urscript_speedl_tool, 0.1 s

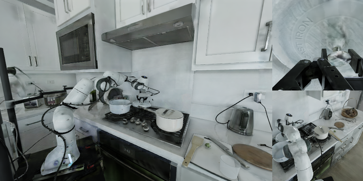R 64 346 1219, -7 91 41, -100 -4 -8, 37. Camera 459, 0 16 99, 100 1 0

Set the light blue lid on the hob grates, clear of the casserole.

speedl(in_tool([0.048, 0.005, 0.082, -0.03, 0.02, 0.02]), a=5)
rq_move(255)
